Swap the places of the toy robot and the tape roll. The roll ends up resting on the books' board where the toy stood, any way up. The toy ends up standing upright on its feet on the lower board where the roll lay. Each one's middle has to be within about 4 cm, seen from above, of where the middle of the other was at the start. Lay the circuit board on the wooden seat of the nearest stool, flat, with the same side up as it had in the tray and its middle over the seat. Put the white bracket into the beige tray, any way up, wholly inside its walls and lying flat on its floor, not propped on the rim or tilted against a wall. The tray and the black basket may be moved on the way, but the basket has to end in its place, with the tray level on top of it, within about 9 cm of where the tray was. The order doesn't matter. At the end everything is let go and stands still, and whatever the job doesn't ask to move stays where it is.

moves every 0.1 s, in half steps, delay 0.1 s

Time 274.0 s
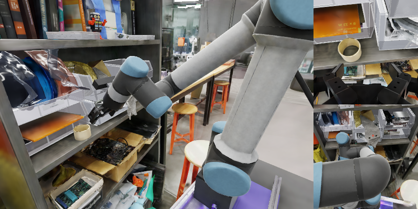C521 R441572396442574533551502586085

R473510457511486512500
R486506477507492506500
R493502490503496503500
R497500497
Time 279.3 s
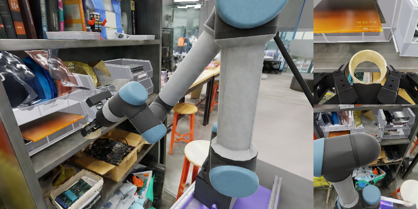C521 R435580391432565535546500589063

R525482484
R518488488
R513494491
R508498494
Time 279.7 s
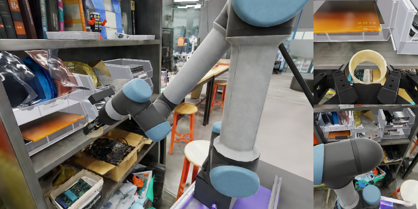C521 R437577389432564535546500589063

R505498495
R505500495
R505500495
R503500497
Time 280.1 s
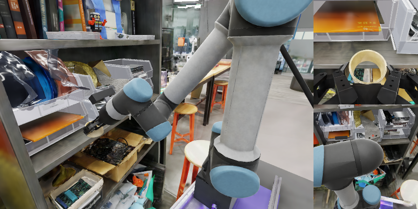C521 R438577389432565535546500589063

hold
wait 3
R498494499
R495474496
R491442489501500502490
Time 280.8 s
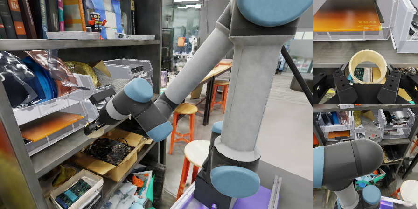C521 R438577389432565535546500589063

R487402480503500505490
R488360468502500507490
R498322456504500509490
R513286446503500511490
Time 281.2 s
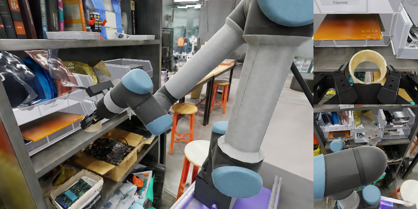C521 R437565386431563535546500589063

R536258438503500511490
R537306450504500509490
R559296446504500509490
R582288444503502511490
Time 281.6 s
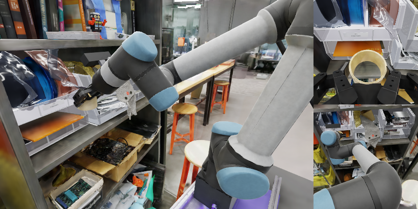C521 R441540379429560536546501589063

R611274440501502511490
R594320454501502511490
R611322455501500511490
R622334460501500511490
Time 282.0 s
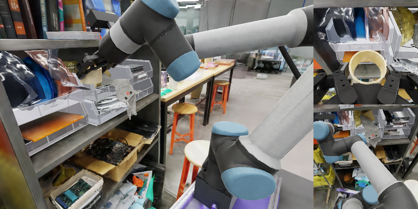C521 R452516373426557537546502589063

R629342464502500509490
R623362470500500508490
R600394478500500506490
R568430486
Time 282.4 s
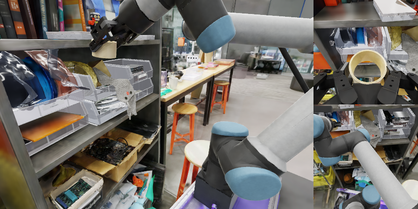C521 R466498368425554537546503589063

R541458493
R521476498
R509486498
R504490499
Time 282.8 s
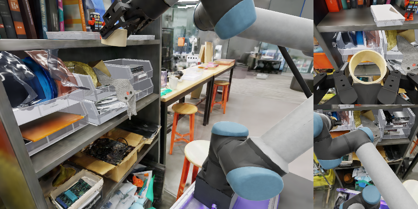C521 R471494368424553537546504589063

R500494500
R500494500
hold
hold
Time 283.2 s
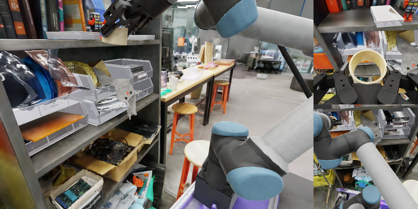C521 R472493368424553537546504589063

hold
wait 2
R487494511499502498490
R451472540500504492490
R407444586498508485490
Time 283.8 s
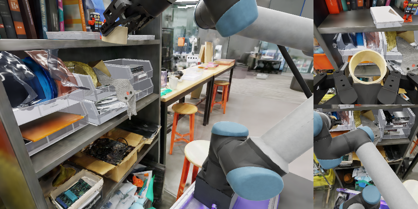C521 R471492368424553537546504589063

R368418637497512480490
R346406683494516477490
R377426656495514482490
R389434664492512483490
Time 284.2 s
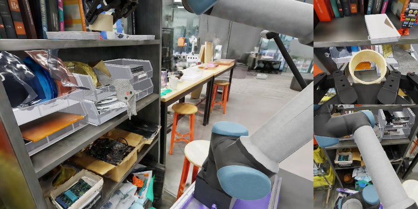C521 R455482384431560541551501586063

R418452637493510488490
R442468600494506490490
R464480567497504495490
R481490536
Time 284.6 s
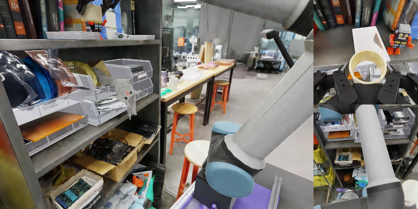C521 R446477399435564542554500584063

R491496518
R495500509
R496502505
hold
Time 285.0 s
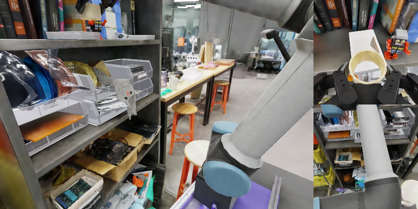C521 R445476401436564542555500584063

hold
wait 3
R489502501
R479506502
R467510505
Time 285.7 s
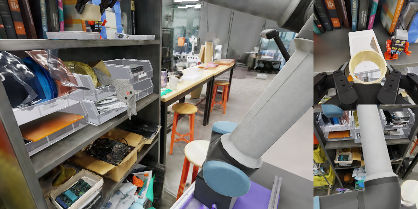C521 R444477402436564542555500584063

R460510507
R456510508
R459510507
R459510507
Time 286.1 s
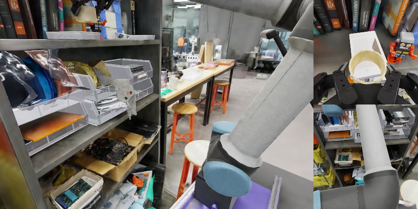C521 R439478403436564542555500584063

R457510506
R456510508
R454510508
R454512508
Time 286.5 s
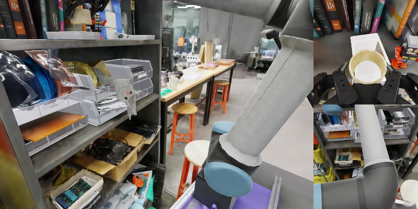C521 R434479404436564542555500584063

R459510507
R460514509
R463520512
R471518513
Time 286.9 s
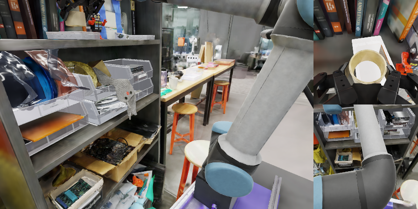C521 R429481405436564542555500584063

R476518512
R478518512
R482518512
R485516508
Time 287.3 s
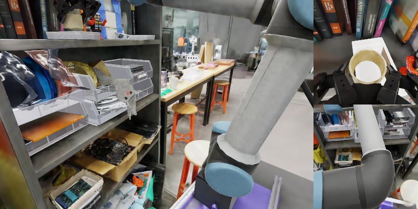C521 R426483406435564542555500584063

R490514507501500498519
R493512504501500498519
R495510503499500498519
R498508501499500498519
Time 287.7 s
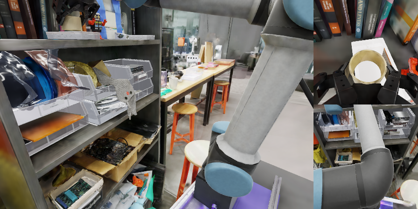C521 R425484407436564542554500584063

R499506502500500500519
R499504502500500500506
R507494496
R515486490
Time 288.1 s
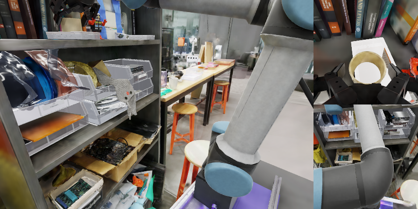C521 R425484407436564542554500584082

R523478486
R528470481
R531466480
R526470482
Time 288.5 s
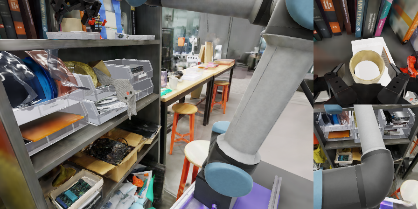C521 R427482406436564542554500584082

R526468480
R528466481
R531464480
R533462478
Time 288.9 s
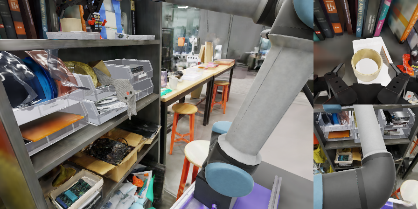C521 R430479404436565542554500584082

R534462476
R529468479
R521474485
R513482489
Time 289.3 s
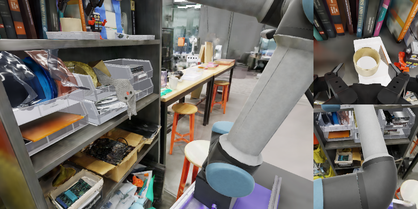C521 R433476402436565542554500584082

R509488492
R505492495
R505492495
R503494497
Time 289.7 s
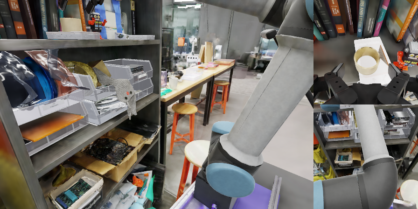C521 R434475401436564542554500584082

R502496499
hold
hold
hold
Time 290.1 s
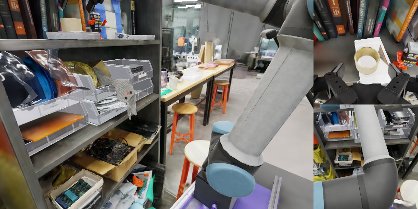C521 R434474401436564542555500584082

R518494526499510498500
R559478577494528492500
R604464623491548489500
R618460633491552489500
R599468605492542491500
R568480569495528495500
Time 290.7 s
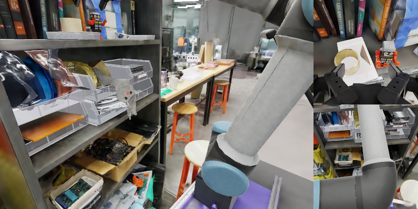C521 R445470414447568550568500573082

R539490538497516497500
R519496520499508498500
R509498511
R504500507
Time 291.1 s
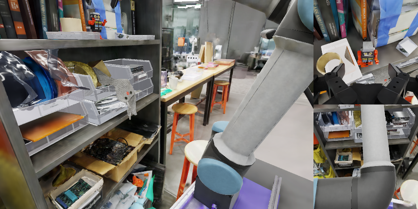C521 R450469418451570552573500568082

R503500505
hold
hold
hold
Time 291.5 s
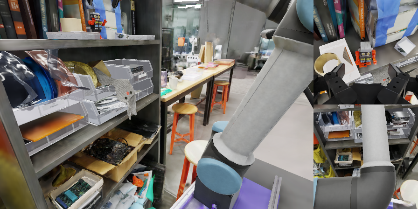C521 R451469419451570553574500568082

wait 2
R493508504500498500494
R487516511500496500494
R481526517500494500494
R475532522500494500490
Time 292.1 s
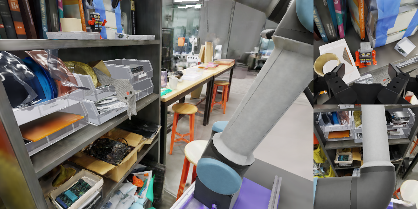C521 R450469420451569553573500568079

R474536526500494500500
R479530521
R479532521498496499500
R478532521498494499500
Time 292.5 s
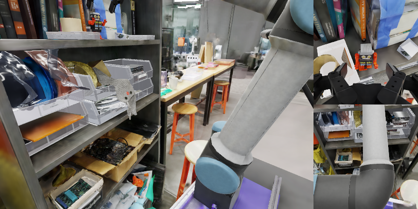C521 R447472423450569552571500570072

R477536523498494499500
R474538524498494499500
R474540526500494500500
R479532521
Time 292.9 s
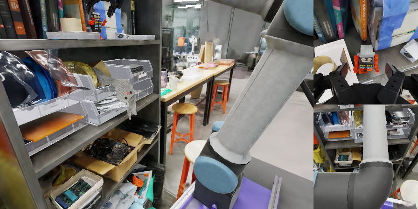C521 R445476425448569550570500572072

R478530521
R475530522
R472532525
R475528522
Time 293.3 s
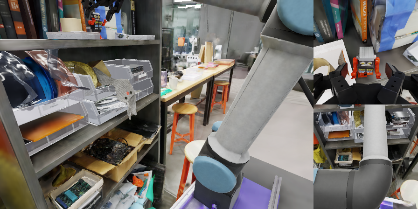C521 R442479428448569550569500573072

R478526521
R478526519
R481522515
R484520512
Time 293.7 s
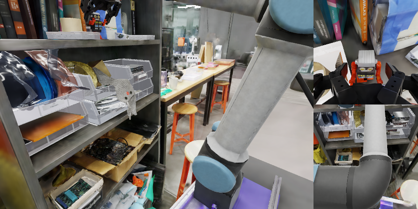C521 R440481430448569550569500573072

R489516509498500499460
R491514508498500499460
R495510505498500499460
R495508503
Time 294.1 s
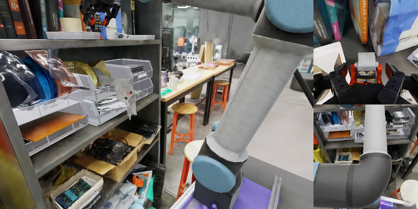C521 R439482431448569550569500573063

R495508503498498499460
R496508501498498499460
R498508501498498499460
R498508501499500498460
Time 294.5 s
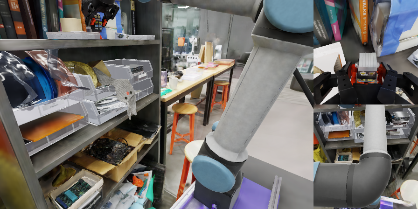C521 R438482431447569549568500573054

R500500500
R501492498
R509490490
R518490480
